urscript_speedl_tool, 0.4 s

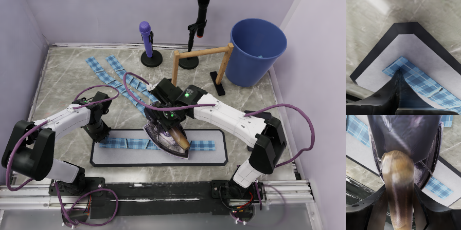R 25 819 419, -28 91 30, 78 3 62, 37. L -237 955 406, -12 99 11, 73 2 69, 0. Camera 980, 5 87 49, 100 -6 0

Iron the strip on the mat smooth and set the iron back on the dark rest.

speedl(in_tool([0.066, -0.127, 0.020, 0.10, 0.02, -0.23]), a=5) # right
rq_move(255) # right
speedl(in_tool([0.000, 0.000, 0.000, 0.00, 0.00, 0.00]), a=5) # left
rq_move(255) # left
